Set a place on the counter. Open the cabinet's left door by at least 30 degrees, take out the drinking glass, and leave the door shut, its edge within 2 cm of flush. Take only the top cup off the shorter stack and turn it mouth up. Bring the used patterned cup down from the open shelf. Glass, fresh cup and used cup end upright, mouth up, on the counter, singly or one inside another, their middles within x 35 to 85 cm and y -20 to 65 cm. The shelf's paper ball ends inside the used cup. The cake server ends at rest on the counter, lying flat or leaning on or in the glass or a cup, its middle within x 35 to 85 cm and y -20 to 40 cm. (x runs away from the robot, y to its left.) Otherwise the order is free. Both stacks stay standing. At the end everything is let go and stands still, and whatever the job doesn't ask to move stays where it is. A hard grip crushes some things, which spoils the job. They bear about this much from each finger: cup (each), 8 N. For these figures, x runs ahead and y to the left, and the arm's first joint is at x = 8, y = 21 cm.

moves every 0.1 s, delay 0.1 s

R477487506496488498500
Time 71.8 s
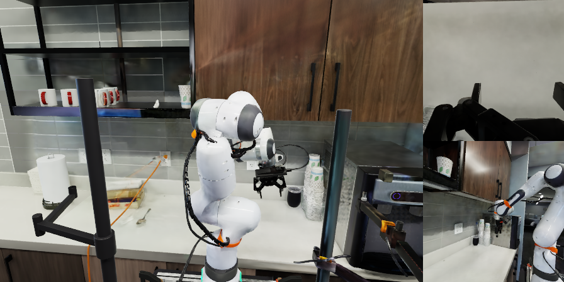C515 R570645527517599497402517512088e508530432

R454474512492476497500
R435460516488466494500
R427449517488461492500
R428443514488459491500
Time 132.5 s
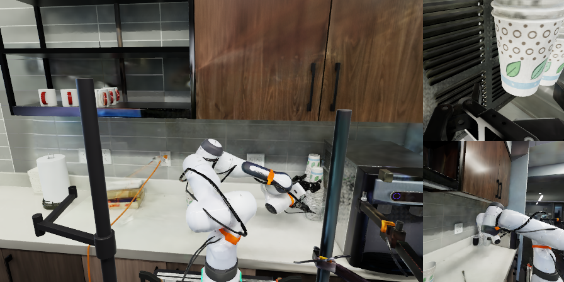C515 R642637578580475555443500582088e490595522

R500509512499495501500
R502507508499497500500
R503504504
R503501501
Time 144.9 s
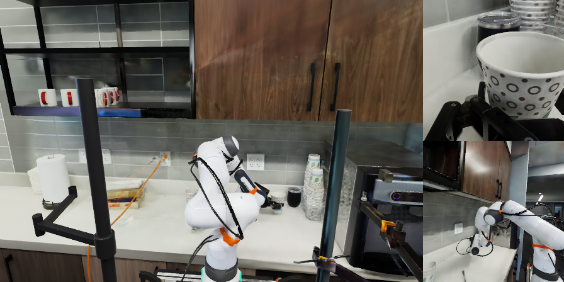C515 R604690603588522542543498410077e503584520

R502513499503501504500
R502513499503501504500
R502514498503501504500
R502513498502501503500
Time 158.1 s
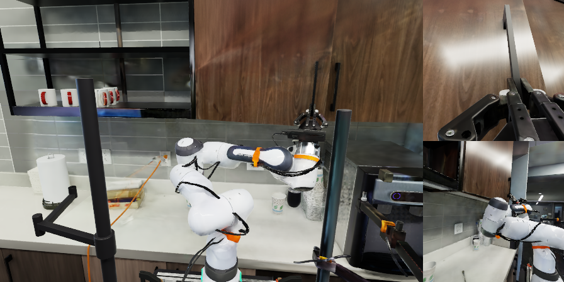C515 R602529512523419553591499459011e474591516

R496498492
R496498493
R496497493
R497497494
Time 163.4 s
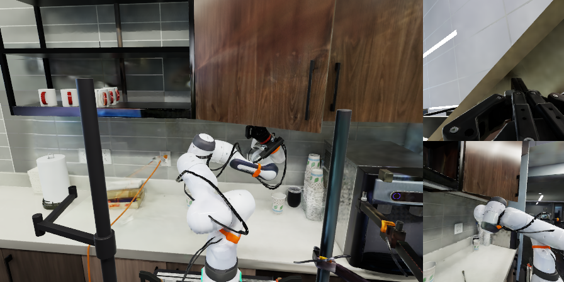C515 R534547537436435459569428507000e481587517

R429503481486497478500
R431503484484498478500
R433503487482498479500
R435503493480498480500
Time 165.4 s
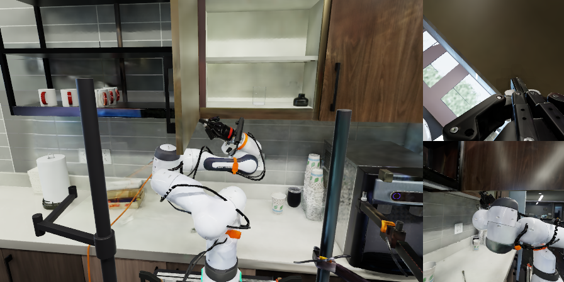C515 R484549538417451474520430568000e449595499

R494496500494499499500
R495496499495499499500
R496496498497499500500
R498498499
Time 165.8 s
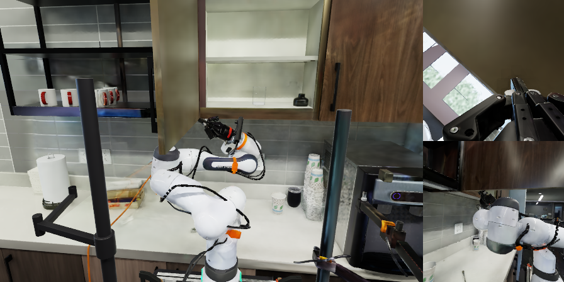C515 R483549538417450475519433572000e449595498

hold
hold
hold
hold
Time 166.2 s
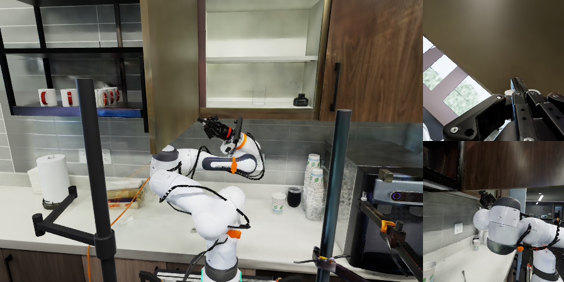C515 R483548538417450475519434573000e448595497

hold
hold
hold
hold
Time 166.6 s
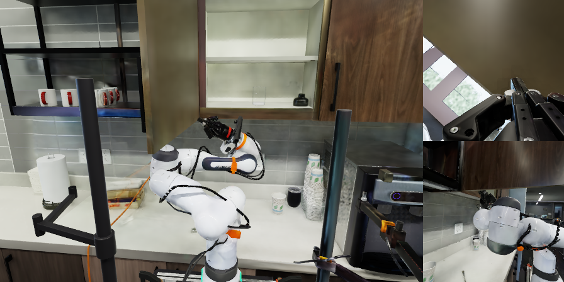C515 R483548538417450476519434573000e448595498

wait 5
R503501502e502501503
R511504503501501502500e506501507
R524507505503502506500e511501512
R539512506505503510500e519501519
R555518505507504515500e527500526
R569523502510505518500e535498530
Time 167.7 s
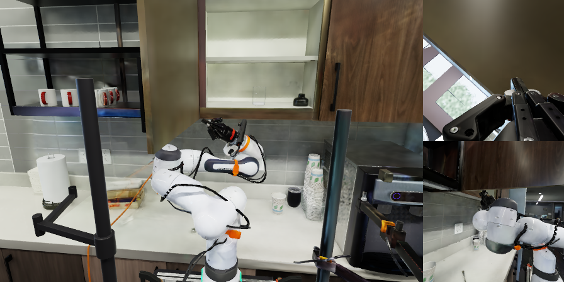C515 R491551539420444478527434570000e453596502

R582528497513506522500e542496533
R592533490516507525500e549493534
R598539481519508528500e555490534
R601547471523510531500e560487531
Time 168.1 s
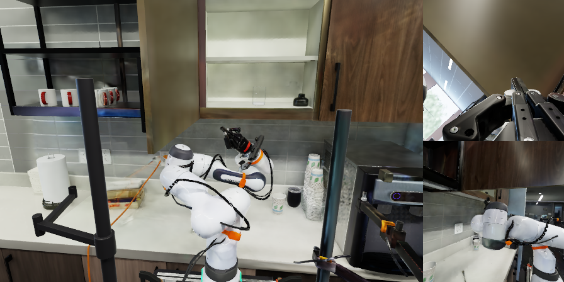C515 R517562538432430478549434558000e465598512

R599555462527512532500e564485528
R593563453531514533500e567483524
R584570447534517533500e569481520
R572576444537519533500e571479515
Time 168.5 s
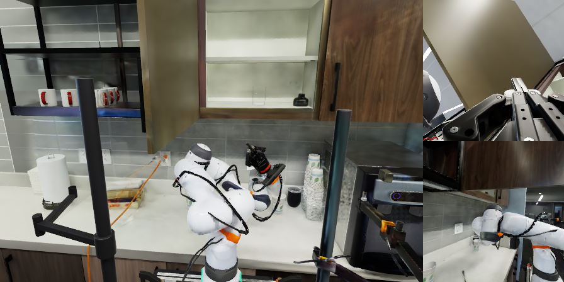C515 R546582526451418469576443531000e483599520

R558579443539521532500e571477510
R542581446541523530500e570476505
R527579452542524529500e568475501
R513575461541525526500e565475497
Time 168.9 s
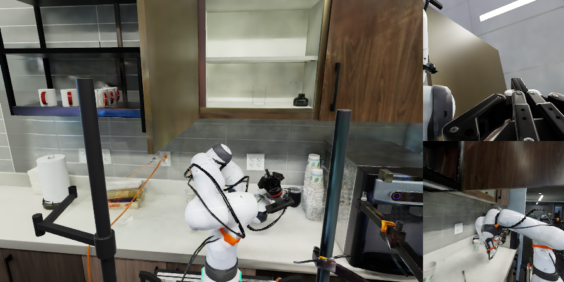C515 R561608509466421449593465493000e502598524

R501569472540525524500e561475493
R492561481538525521500e556476491
R487552490535523519500e550477489
R484542498531521516500e543479488
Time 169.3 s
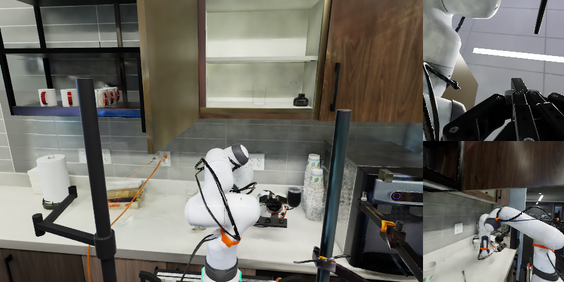C515 R561630500467435432592495461000e517595523

R484532503526518513500e536482489
R485523505520514510500e528484490
R488514505514510507500e519487492
R490507503509506504500e512490494
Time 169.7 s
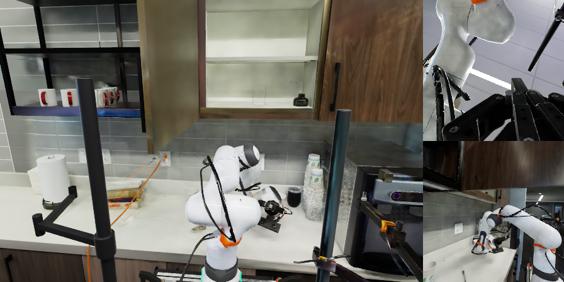C515 R559638501462446424584514448000e526592521

R492503502506503502500
R492501501504502502500
R493500501503501501500
R493500500
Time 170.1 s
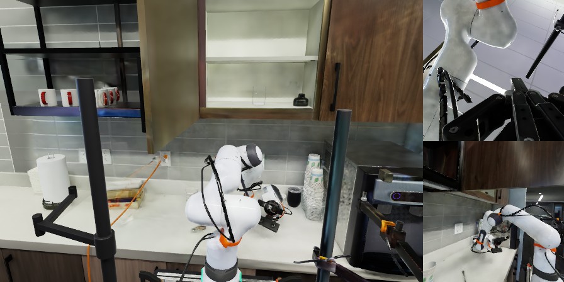C515 R558639502462448424583517447000e528591520

R494499500
R496499499
R498498498
R499499497
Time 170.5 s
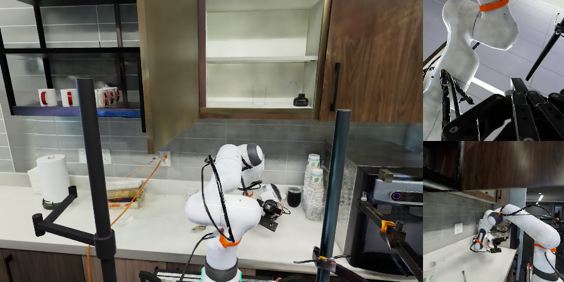C515 R557639502461450423583519447000e528590520

R499500497
R499500498
hold
hold
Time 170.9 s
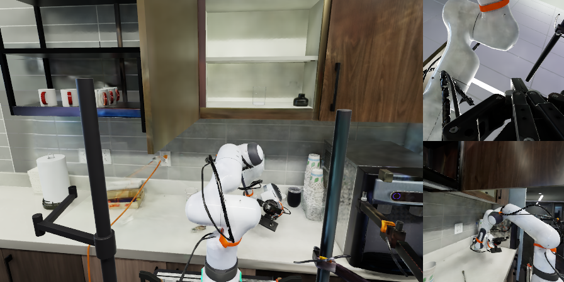C515 R557639501461450423582519446000e529589519

hold
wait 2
R503495495514506504500
R505489491528512508500
R507481487540518511500
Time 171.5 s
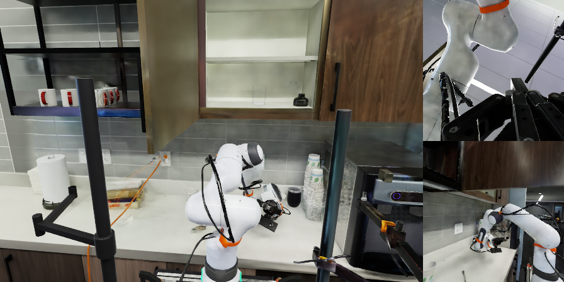C515 R557640501460455420580524446000e530585517

R508473484547522512500
R506469483551524511540
R504468481552525510540
R501468483552524508540
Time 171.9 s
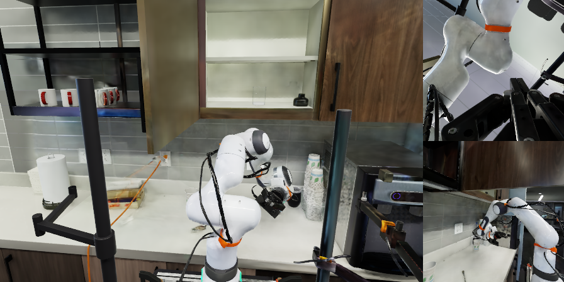C515 R559633498444489418565556448012e533566505

R498469484552523507540
R496468489552522505540
R494465494553521503540
R494459503553519499540
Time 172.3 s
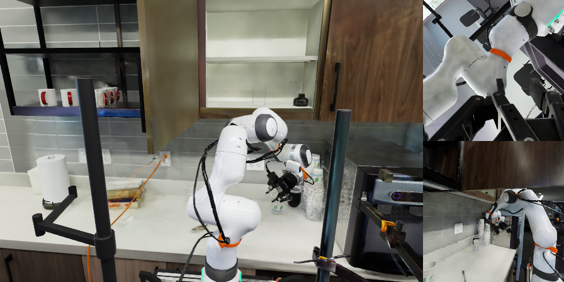C515 R560623496426525437553579468046e533546484

R494453510554517496540
R495443521554514492534
R496436529554512490525
R498429535553512488516
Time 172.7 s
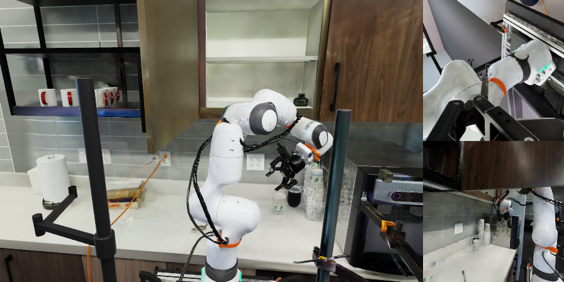C515 R560607502421555473557582501080e526534459

R500426538552511487508
R503425539549511488500
R505426540547511488500
R507427541544511488500
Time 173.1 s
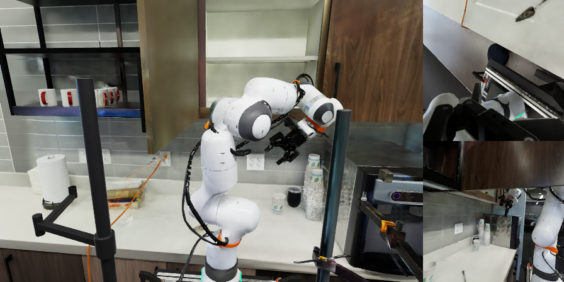C515 R561583515430569516570564531088e516531436

R508428541541511488500
R508428542539511489500
R509428542538511489500
R510430543536511488500
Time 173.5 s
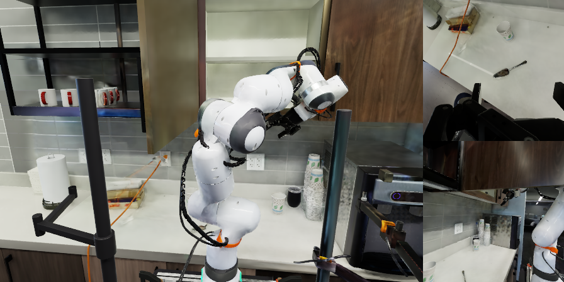C515 R563557528443562554582540541088e509533421

R511431543534511488500
R511434548533512488500
R511436552532512488500
R512448562529513490500
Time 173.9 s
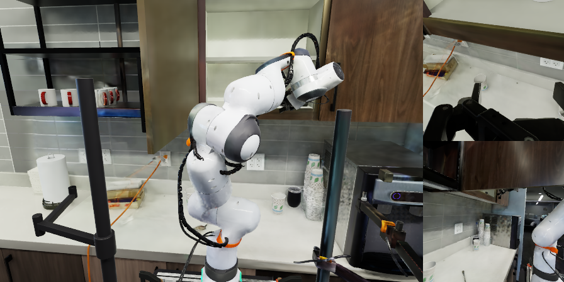C515 R565533541459543580591516538088e504535414

R512458571526514491500
R512478583522515494500
R512493591518516496500
R511505570511511496500
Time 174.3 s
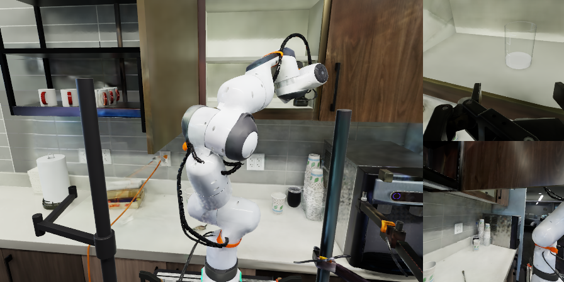C515 R566519561476521595597504524088e502535415

R511511546505506496500
R511509524502502496500
R511504512501500496500
R508502508501499496500
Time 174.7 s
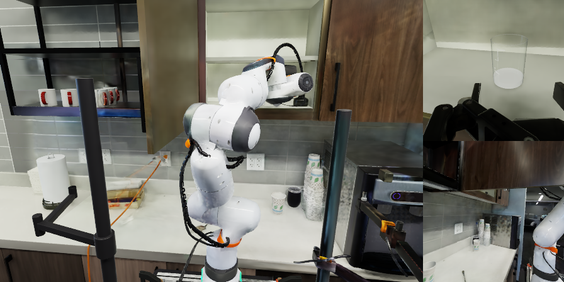C515 R567521571482517597598504518088e504533419

R507503508501499496500
R507502508500499497500
R505502509
R503501508
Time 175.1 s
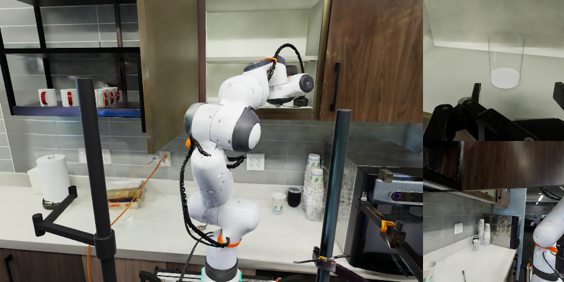C515 R569522571482517597598501518088e505533420

R501500506
R500499502
hold
R499499498
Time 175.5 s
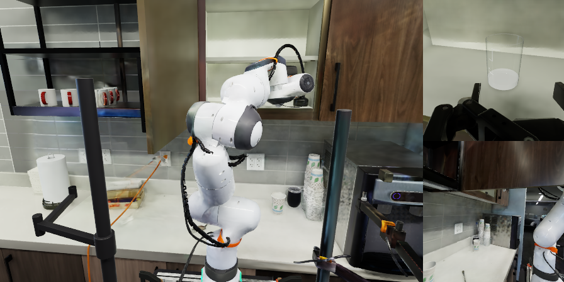C515 R570522573482518597598500518088e506532422

R499499497
R498500497
R498501498
R498501498
R498501498
R498501498
R498501498
R498501498
R498501498
R499501498
R499502498
R500502499
R500502499
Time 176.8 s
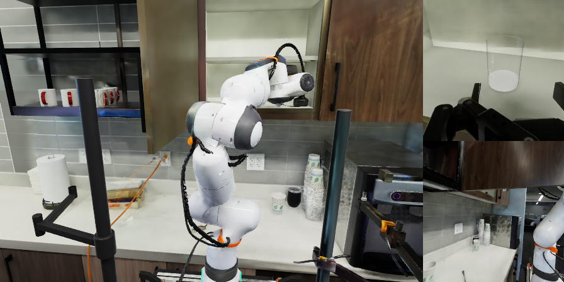C515 R569521573481517597598500519088e506532422

R500502499
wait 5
R498503514
R495505527
R493506538
R495504536
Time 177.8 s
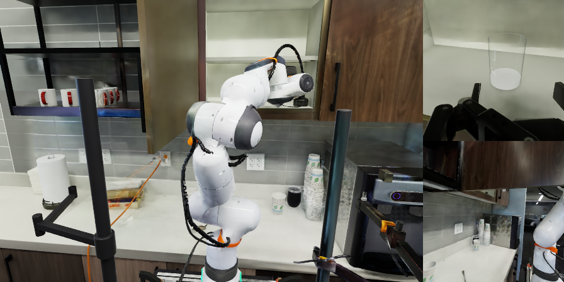C515 R567523575480519596598501520088e506532423

R499500537
R502497535503502499500
R502495533503502499500
R503495531503502498500
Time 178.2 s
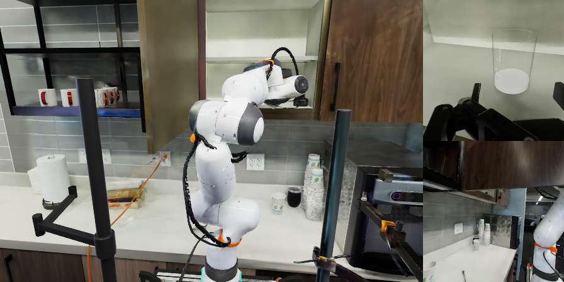C515 R565526582479520596598502521088e508531427

R503494528503502498500
R503494525504502498500
R503494524504502498500
R503494523504502498500
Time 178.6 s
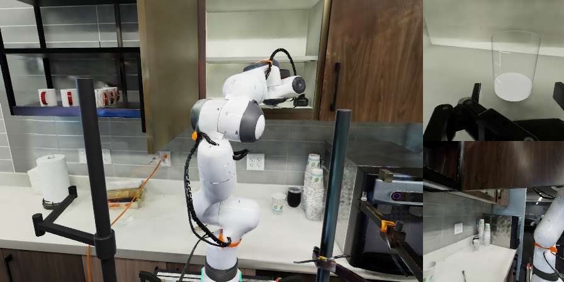C515 R564526587479520596598503521088e509531430

R503495522503502497500
R504494521503502497500
R504494518503502497500
R504494516503502498500
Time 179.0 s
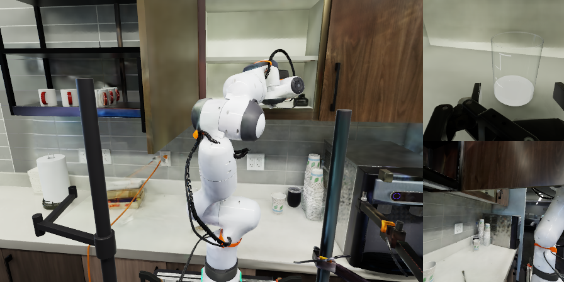C515 R564526589479520596598503521088e509530432

R504494514503502498500
R504494513503502498500
R504493512503502498500
R504493512503502498500
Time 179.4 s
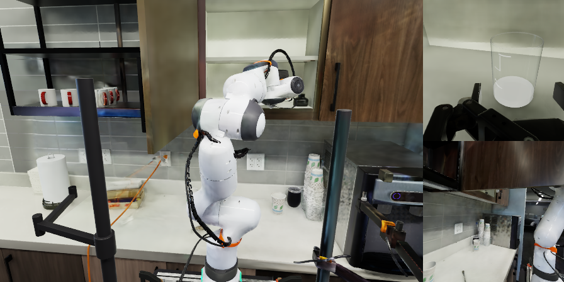C515 R564526590480520596598502520088e509530433

R504495511503502498500
R503497508
R502499505
hold
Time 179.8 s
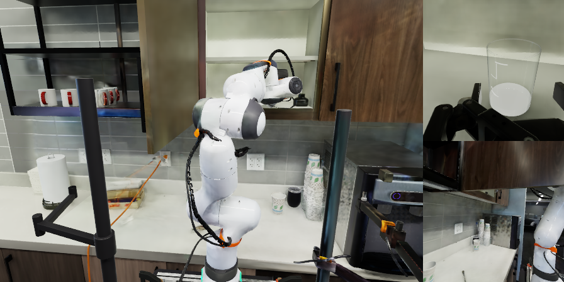C515 R565525593482518597598500519088e510530435

hold
R500499498
R499500497
R499500497
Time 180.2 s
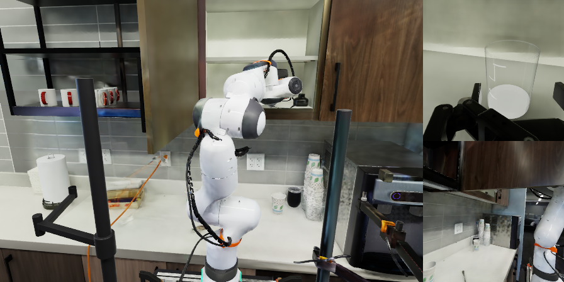C515 R565525593482517597598500519088e510530435

R499501497
R499501497
R499501497
R499501497
R499501497
R499501498
R499501498
R499502498
R500502499
R500502499
hold
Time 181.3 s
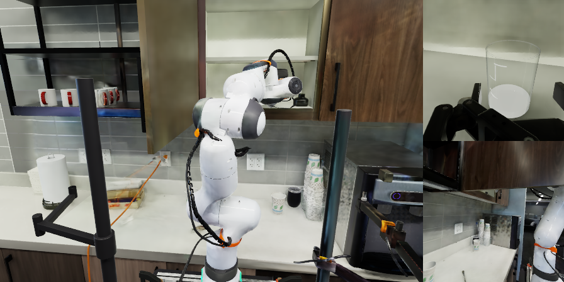C515 R565525593482517597598500519088e510530435

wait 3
R498501514
R495502526
R495502527
R496501535
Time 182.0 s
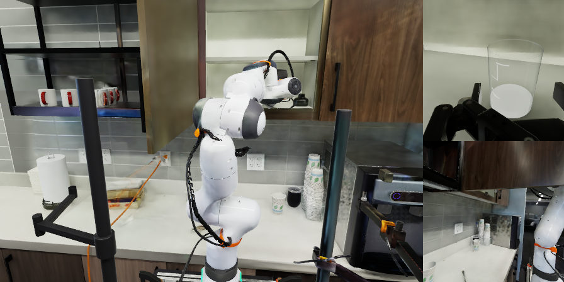C515 R564526595481517597598501519088e510530436

R498498537
R499496535
R500495532
R501495528
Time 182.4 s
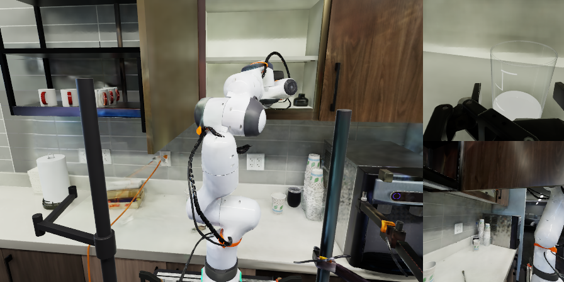C515 R562527601481518597598501519088e511530441

R502495522
R502495517
R502495513
R502495511
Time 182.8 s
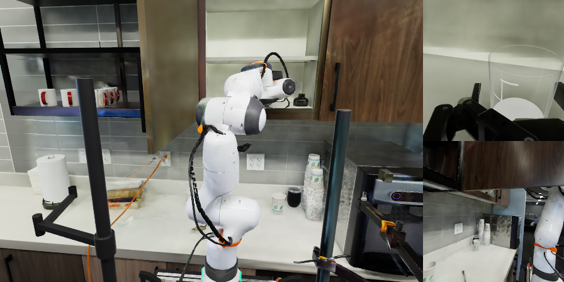C515 R562527605481518597598500519088e512530444

R502496510500500500460
R501498507500500500460
R501499504500500500460
R500500501500500501460
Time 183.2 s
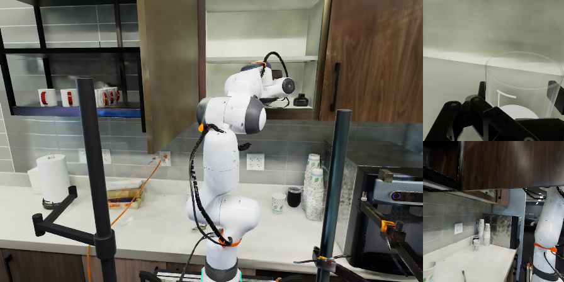C515 R563526607481517597598499519070e513530446

R500500499500500501460
R500500498500500501460
R500500498500500500460
R500500498
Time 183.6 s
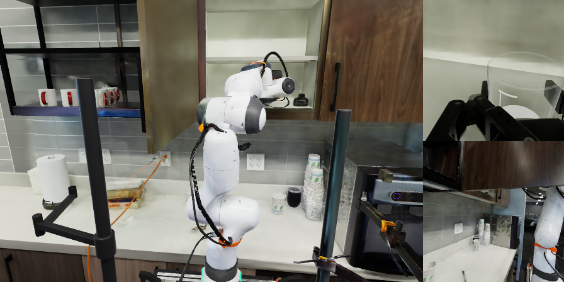C515 R563526607481517597598500519070e513530447

R500500498
R500500498
R500500498
R501493491
R503486483
R503486483
R501488485
R499492488
R498497492
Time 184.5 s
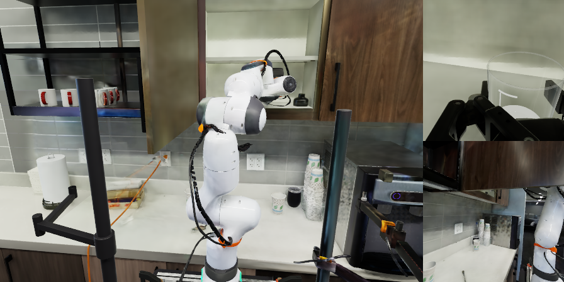C515 R564522605482516597598500518070e512530445

R498500493
R498500493
R498500493
R497499494
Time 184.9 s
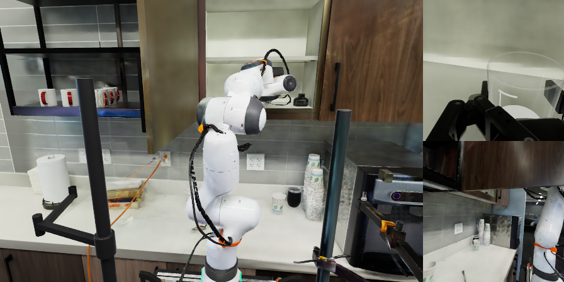C515 R564522604482517597598499518070e512530445

R497500495
R498501497
R499501499
hold
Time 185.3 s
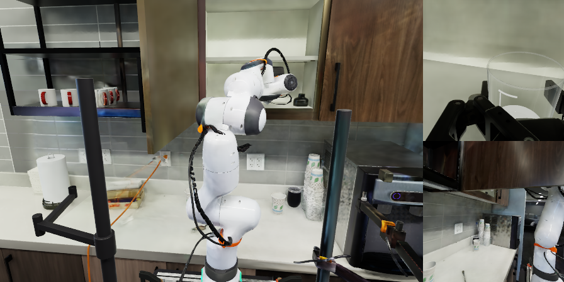C515 R563522603481517597598500519070e512530444

hold
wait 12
R504499480
R508498459
R510497438
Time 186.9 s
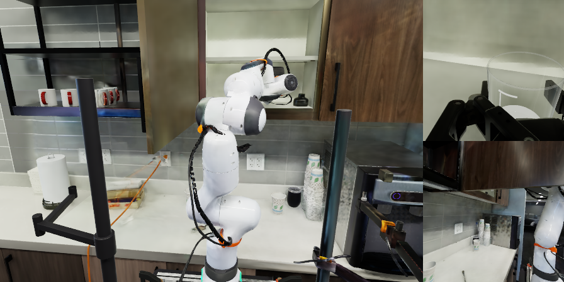C515 R565522601482518597598499518070e511530441

R509497423
R500481417501495502490
R492466416501491502490
R480474414501485502490
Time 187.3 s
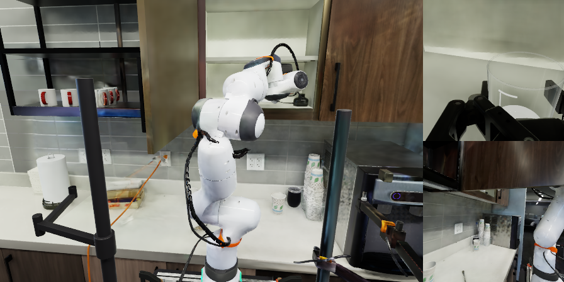C515 R568516581480518596598498521070e508531429

R474488413500480502490
R468522421499477502490
R466547430499477502490
R463569450500478501490
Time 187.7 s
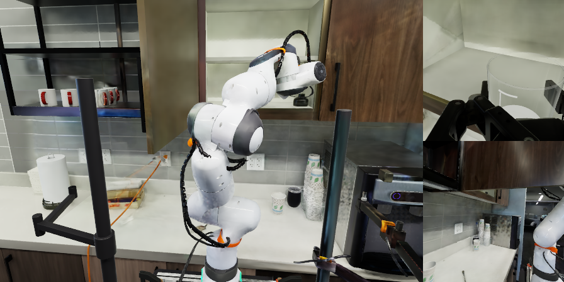C515 R561515557460519590592500540070e506534416

R461580465502480501490
R460586481503482500490
R460588491504483500490
R460586500504485501490
